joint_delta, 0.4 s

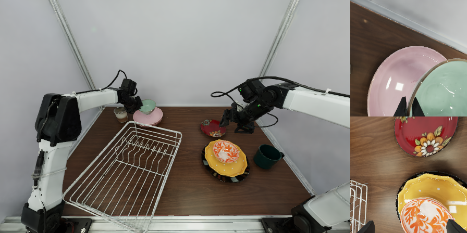R joints 22 89 78 -56 -11 34, 325 -236 177, 30 32 -90, -12 -92 -37, 78. L joints -18 130 111 -30 -7 -37, 577 238 109, 65 -9 -76, 25 -91 33, 6. Camera -87 6 582, 77 0 -63, 0 -100 0

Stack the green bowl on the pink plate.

R497501495505494500501 L500500500500500500494
